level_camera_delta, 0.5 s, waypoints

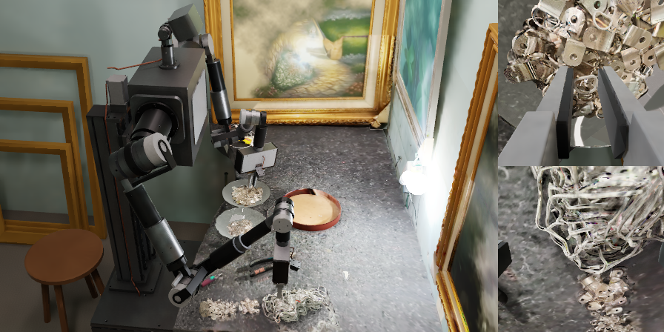R 94 1203 1141, -1 100 0, -10 0 -99, 82. L 11 1227 1674, -13 99 2, -86 -11 -50, 13. Camera 1287, 0 56 83, 100 0 0

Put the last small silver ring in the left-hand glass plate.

R500500500 L498512499500500500496
